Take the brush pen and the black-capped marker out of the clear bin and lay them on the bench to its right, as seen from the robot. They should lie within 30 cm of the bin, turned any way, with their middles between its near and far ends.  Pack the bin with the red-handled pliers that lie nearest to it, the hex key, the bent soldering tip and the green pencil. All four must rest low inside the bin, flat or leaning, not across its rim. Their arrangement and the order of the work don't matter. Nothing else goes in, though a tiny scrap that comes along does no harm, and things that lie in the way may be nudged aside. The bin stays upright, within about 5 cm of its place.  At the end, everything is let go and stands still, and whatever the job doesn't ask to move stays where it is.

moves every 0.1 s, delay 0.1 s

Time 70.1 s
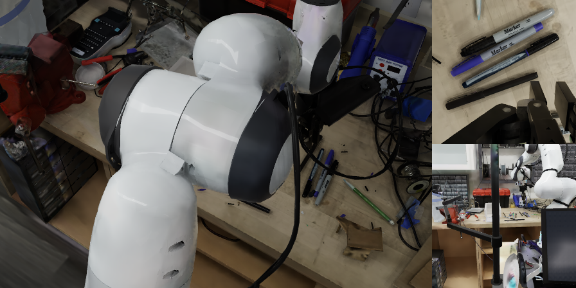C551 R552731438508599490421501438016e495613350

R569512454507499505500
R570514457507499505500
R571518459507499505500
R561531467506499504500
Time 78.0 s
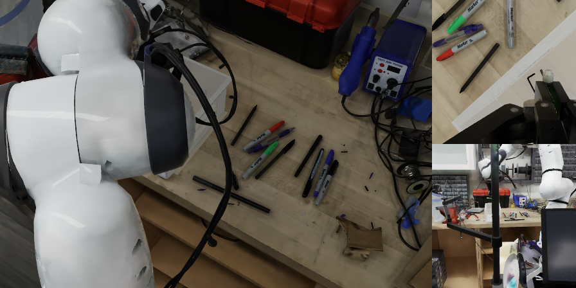C551 R475715457539592503410539481007e466606346

R508554503498502495493
R507555503499501496493
R507552504500500496493
R508546504500500497493
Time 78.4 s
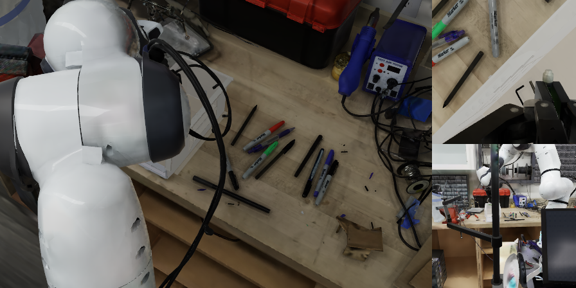C551 R475730457541591500410540483007e465612354

R508542504501500497493
R508538504501500497493
R508536504501500497493
R508533504501499496493
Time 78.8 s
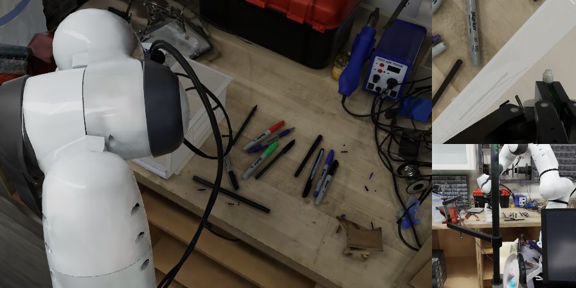C551 R475745457541591499410540483007e464617360

R508530504501499496493
R508526504501499496493
R507522504501499497493
R507517504501499497493
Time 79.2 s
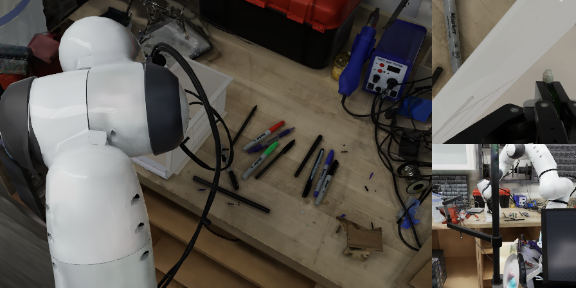C551 R475755457541591499410540483007e463622364

R507514504501499496493
R508508504501499496493
R507503504501499496493
R507499504501499496514
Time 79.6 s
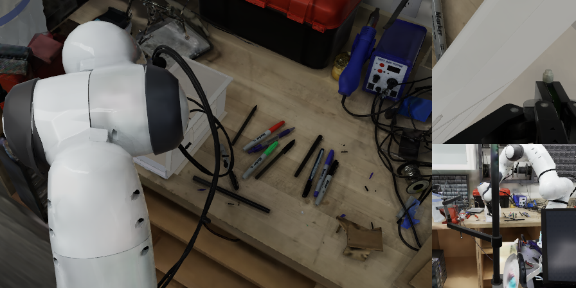C551 R475759457541591499410540483007e463625366

R507498503501499496512
R507498503501499496512
R507498502501499496500
R505499501
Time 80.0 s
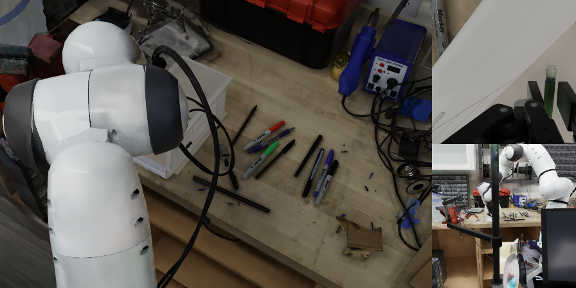C551 R476759458542591500410541483020e463625366

R503499500
hold
hold
hold
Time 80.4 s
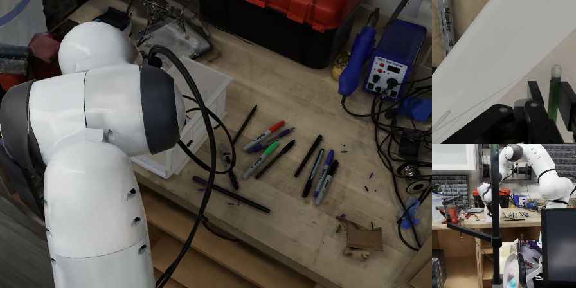C551 R476759458544590500412543483020e462625366

hold
hold
hold
hold
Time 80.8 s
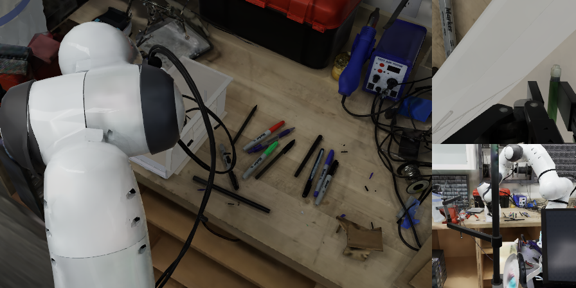C551 R477759458544590500412543483020e462625366

hold
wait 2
R500491497
R500482495
R500469494
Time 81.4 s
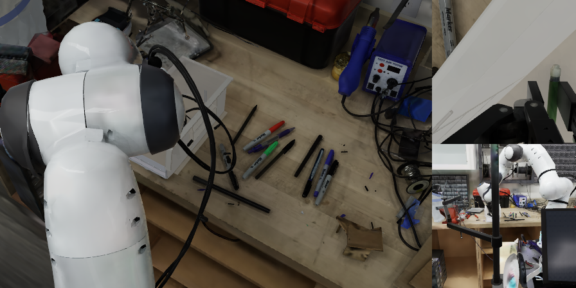C551 R477759458544590501412543483020e462625366

R500459492
R500447489
R499439485
R491429491498501504509
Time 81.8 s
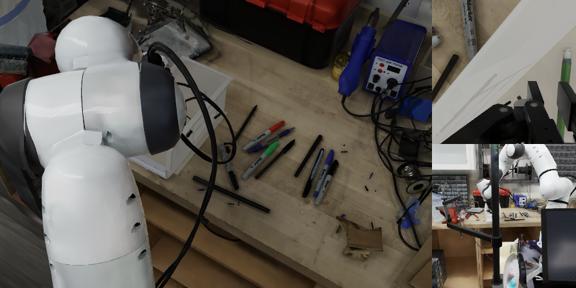C551 R477749460545589503412545485020e463621363

R484422498499503508509
R472432521502506514506
R463444543504509518500
R456468563506511521500
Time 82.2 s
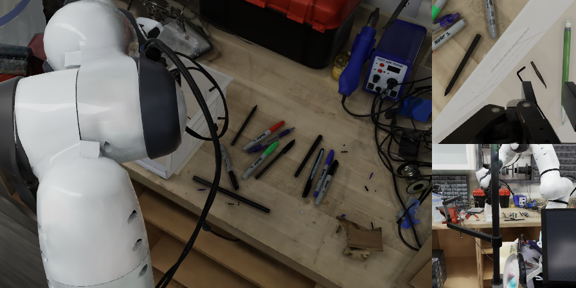C551 R472728465539592506408539491029e463614357

R452488575506511523500
R451505580507512524500
R451514581507512524500
R459525568505510521500
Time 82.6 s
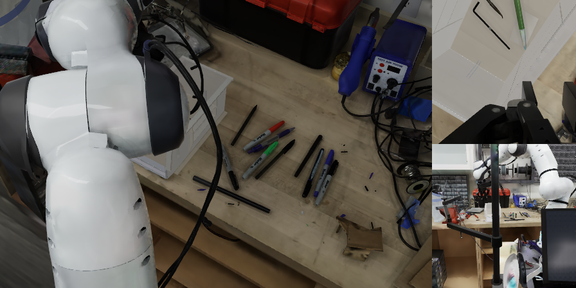C551 R458720485520597513402519506028e464621363

R467533555504509517500
R478546536502506512500
R486554523501504509500
R491561514501502507500
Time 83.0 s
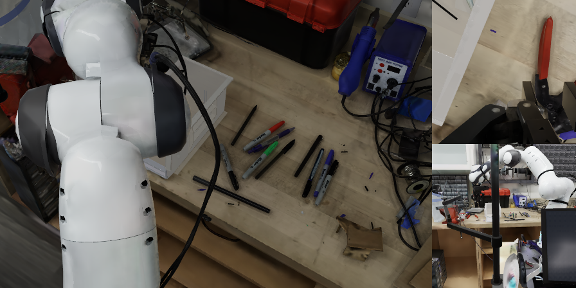C551 R450730498508598516401506514028e463635373

R493563510501501506500
R494555507501501505500
R495545506500501504500
R496526506500501504500
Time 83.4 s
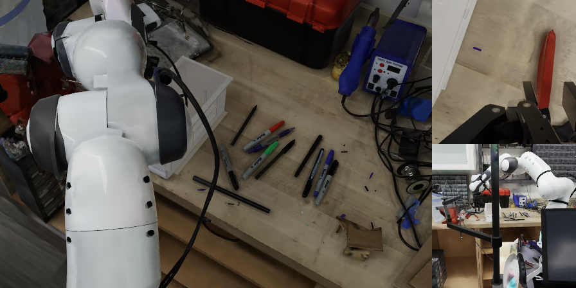C551 R449749500507598516401504515028e463645377

R496511506501501504500
R496501506501501504500
R497498504500501503500
R497499503500501503500
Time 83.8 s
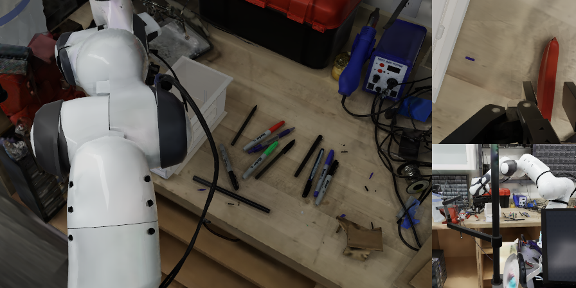C551 R449754501506598517401504515028e463649379

R497500502500501503500
R497501500499501503500
R498502500
R499502500
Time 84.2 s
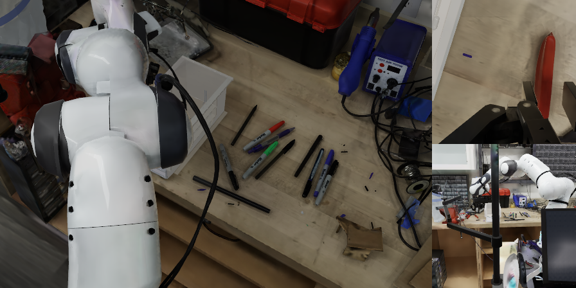C551 R449753501505598517401502516028e463649379

hold
hold
hold
R500499498
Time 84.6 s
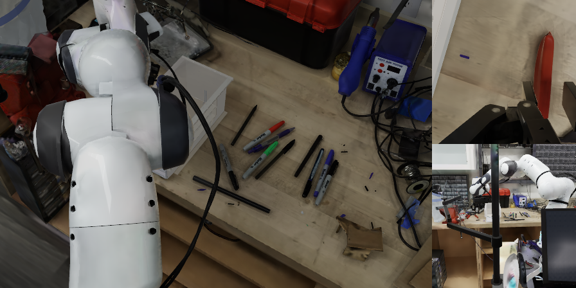C551 R448754502504599517401501517028e463650379

R500499498
R500499498
R500499498
hold
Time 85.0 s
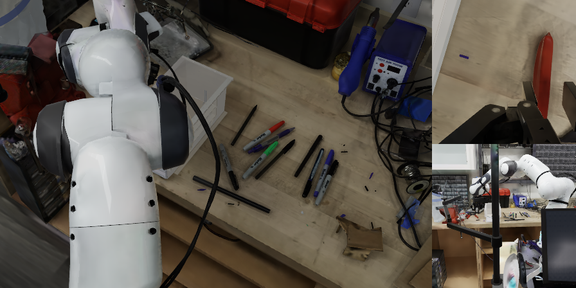C551 R448754501503599516401501516028e463650379

hold
hold
R500506500500498500500
R499512500500496500500
R499516500500496500500
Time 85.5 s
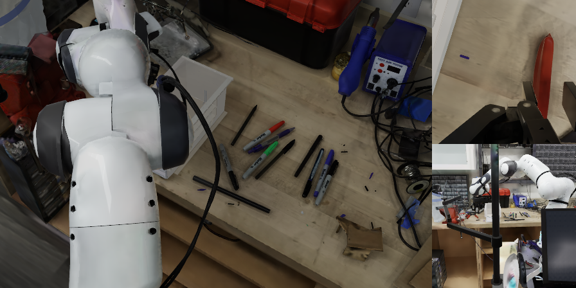C551 R448754501503599516401501515028e463650379

R499515501501497500500
R500513503
R500511505
R500511507
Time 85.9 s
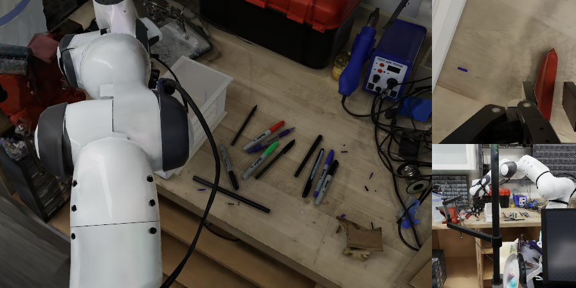C551 R448758499503599514401502512028e463651380

R500509507503499501500
R500509508503499501500
R500509508503500501500
R499508508504500501500
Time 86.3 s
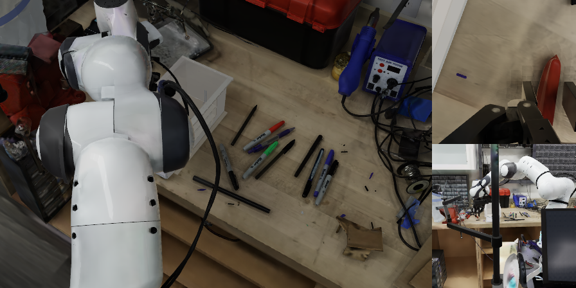C551 R448760499503599513401502511028e463653380

R499507508504500501500
R499505508504500501500
R499504507503500501500
R499503507503500500500
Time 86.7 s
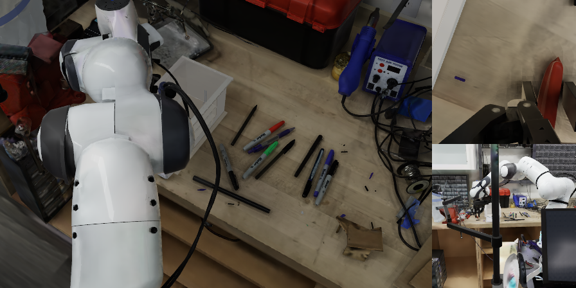C551 R448762499503599514401502511028e464654380

R499502507503500500500
R499502506
R500502504
R500501503
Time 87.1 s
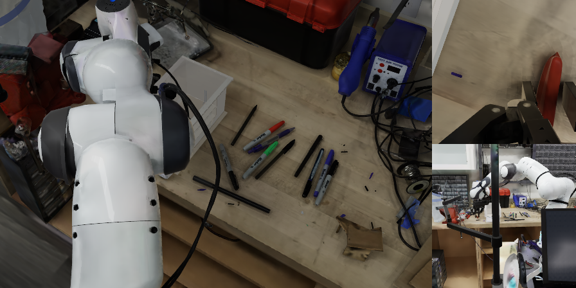C551 R448762501503599516401501511028e464654381

hold
hold
hold
hold
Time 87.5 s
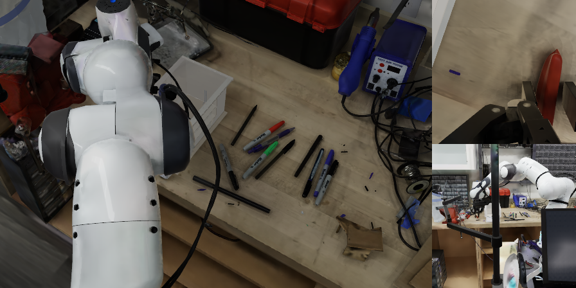C551 R448762501502599516401501511028e463655381

hold
R501500499500500500472
R501500499500500500472
R501500499500500500475
R501500499500500500484
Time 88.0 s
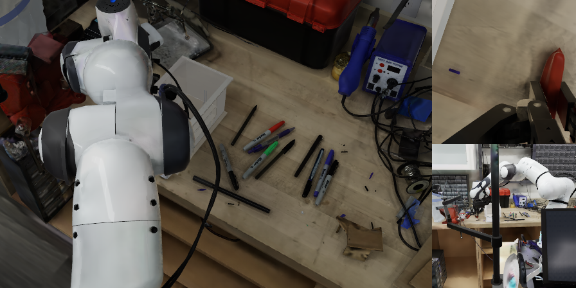C551 R448762502502599517401501511015e463655381

R501501498500500500486
R501501498500500500486
R501501498500500500486
R501501498
R501501498
R501501498
R501501498
R501491496
R501482494
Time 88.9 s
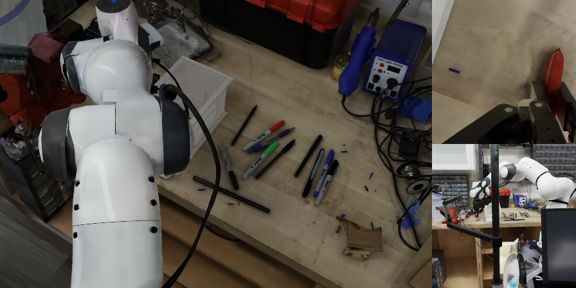C551 R448762502502599517401500511014e464655381

R502467492
R501451491
R500432490
R500418489
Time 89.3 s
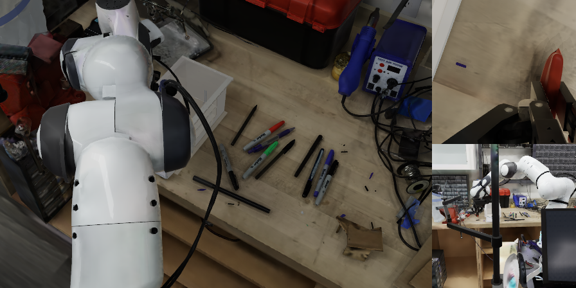C551 R448757501502598518401500511014e464650379

R500407486
R501400485497500499490
R509406475493499497490
R517415466490498495490
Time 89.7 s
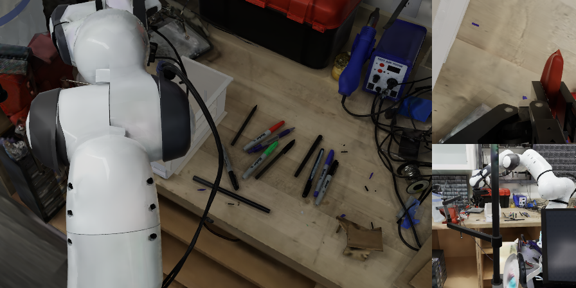C551 R449733502503598519401501512014e465638375

R531429453486497491490
R543439443484496488490
R551445435482495485490
R554446431481495484490
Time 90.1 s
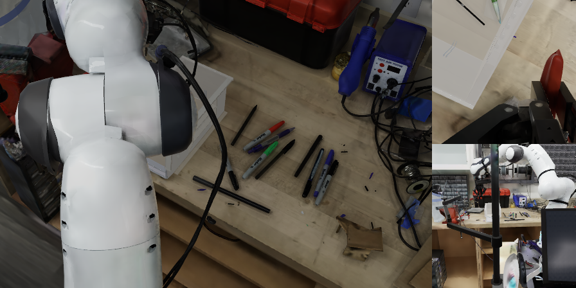C551 R458714491512599508401511508014e466627368

R553446431481495485490
R550446432482495486490
R540462445485496488490
R531478457488497491490
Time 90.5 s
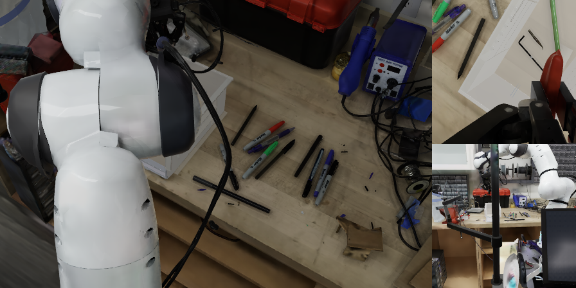C551 R474701474527596491404527500014e467619362

R518511471492498494490
R509537481495499496490
R504552488497499498490
R501557496
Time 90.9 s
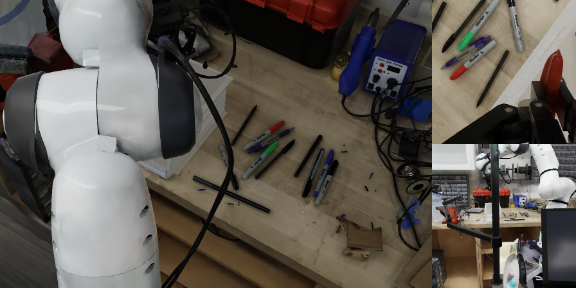C551 R481707465533593484406533495014e468617360

R501552500
R501545503
R501537505502502499490
R501533506502502499490
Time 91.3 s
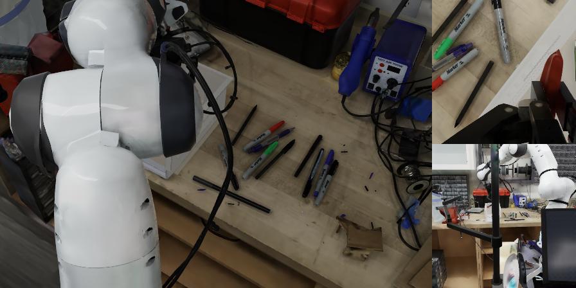C551 R481726463533593482406533493014e467620363

R501530506503502498490
R501529507503502498490
R501526507502502498490
R501523507502502499490
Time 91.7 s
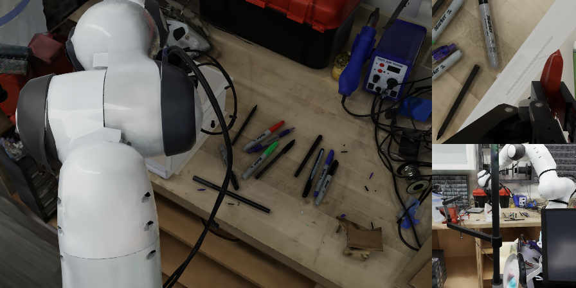C551 R480738463533593483406533493014e467624366

R501519508502502499490
R502515508502502498490
R502510508504502497490
R501507507507501497490
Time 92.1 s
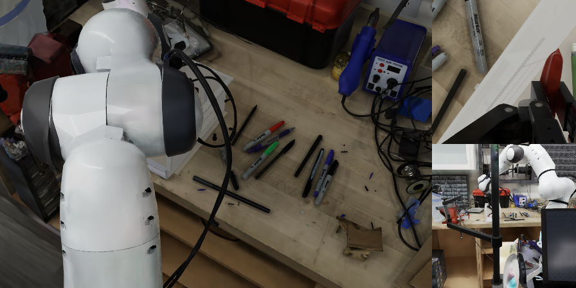C551 R480747463533593483406533493014e467627369

R500506505508501496490
R499505503508501496490
R498501502507501496490
R498498501506501497490
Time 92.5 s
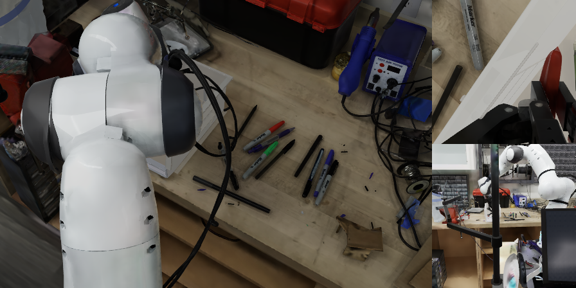C551 R481751463535593488406535495014e467628369

R498496501505501497490
R499496501505501498490
R500495501504501498490
R500494501503501498490
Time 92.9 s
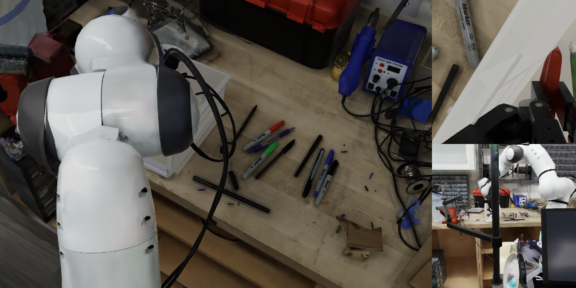C551 R480752463537593492407536496014e466627368

R501493502
R501492502
R501492502
R501492502
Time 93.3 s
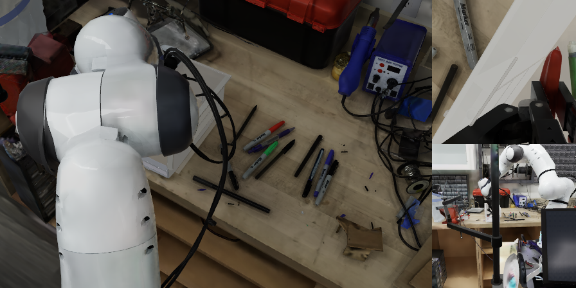C551 R480753463537593493407537496014e466627368

R501492502
R501492502
R500493501
R500494501
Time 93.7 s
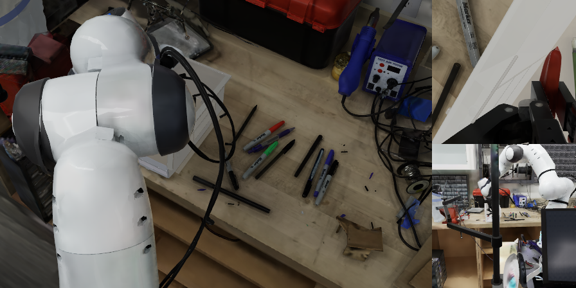C551 R480752464538592494408538497014e465626368

R500496500
hold
hold
hold
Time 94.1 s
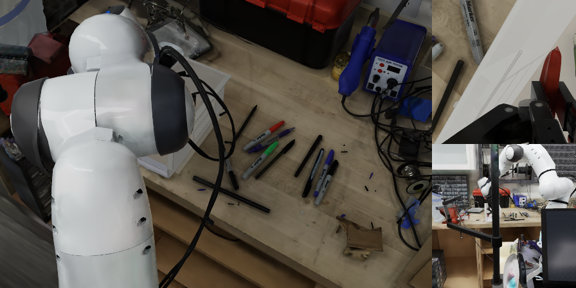C551 R480751464538592494408538498014e465626367

hold
R500501499499500500514
R500500499499500500507
R500500499499500500507
hold
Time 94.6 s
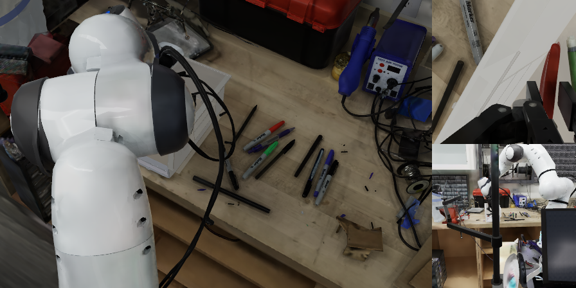C551 R480750464538592494408538498021e465626367

hold
R500502499
hold
hold
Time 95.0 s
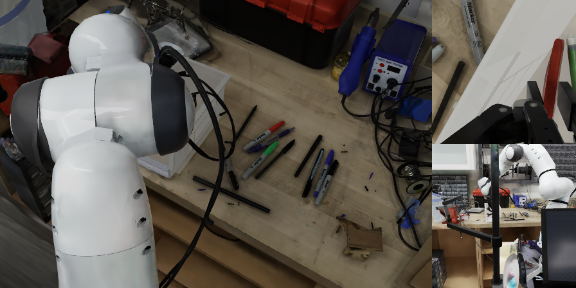C551 R480750464538592494408538498020e465625367

hold
R499501501
R499501501
R499492499
R499482496
R499470496
R498460495
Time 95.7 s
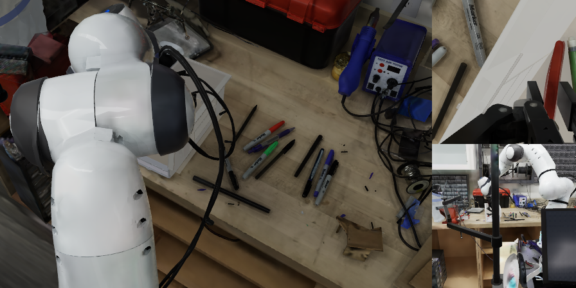C551 R481749463539592493408539498020e465624366

R498448494
R497441492
R491428495501502504500
R484419499502505506500
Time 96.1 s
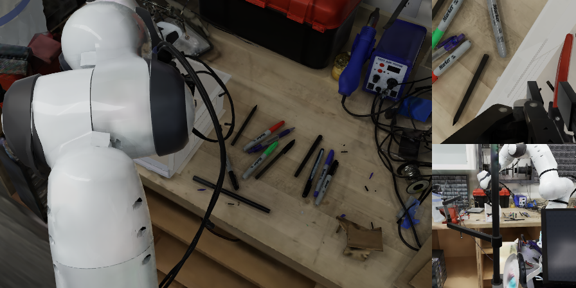C551 R481734464540592493408540499020e465619361

R472417511503510510540
R463419522505514513540
R452431538506519517540
R445443550508524519540
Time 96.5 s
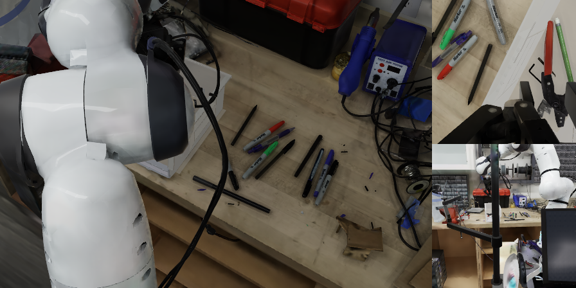C551 R473708466530595493405531510037e465613356

R442457557508526520540
R441469562508527520538
R453484557506522516529
R465493551504518512521
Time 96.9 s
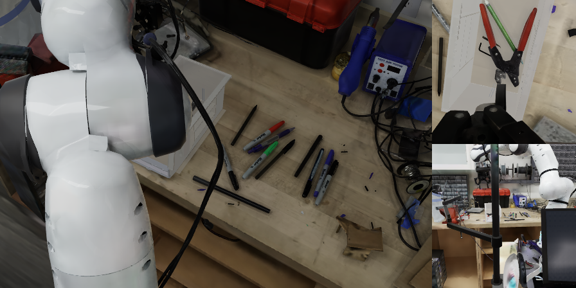C551 R455691478510599497407510534072e464618361

R480501537503511508512
R490505526502507505500
R495505517501505503500
R497504511501504502500
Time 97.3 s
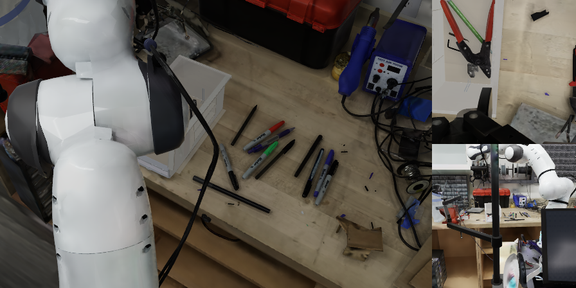C551 R449690486503600498410503544088e463627368

R498502509501503502500
R498503507501502502500
R499503505
R500503504
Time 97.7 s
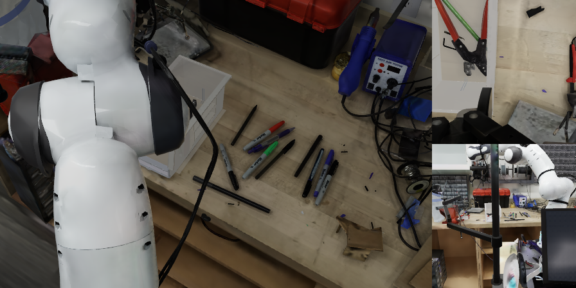C551 R448690488502600499411502545088e463629370

R501502502
hold
hold
hold
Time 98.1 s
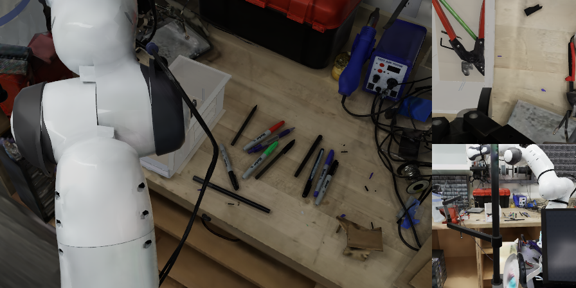C551 R448691489501600499411501546088e463631370

hold
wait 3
R496508503502500503460
R490516508504501506460
R481533519509501512460
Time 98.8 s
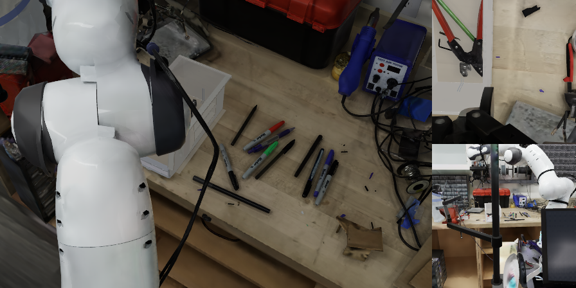C551 R447691489499600500411499546081e463631370

R474547527513501516460
R470557531516501519460
R469560531517501520460
R469561530517501520460
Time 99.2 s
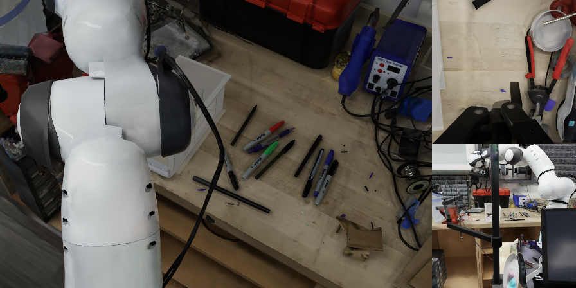C551 R438704498482598512415478547043e465631371

R469561530518500519462
R471562529517500517472
R473564527516500515481
R479561522513500511490
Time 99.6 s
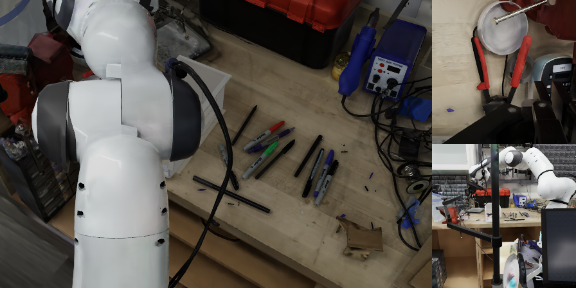C551 R428722508462588528423453544005e468637374

R483558519510500508500
R488549515508499505500
R491541514507499503500
R494534513506499501500
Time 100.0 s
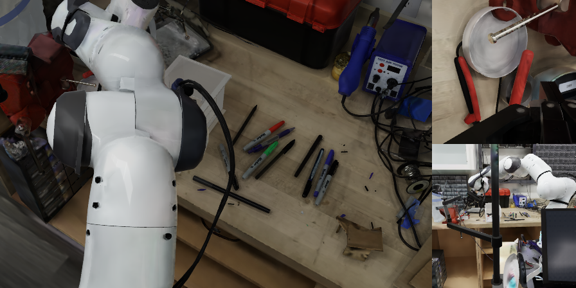C551 R422740511454582534429443541000e469648379

R496530511505499500500
R497527510505499499500
R498524509505499499500
R498517508505499498500
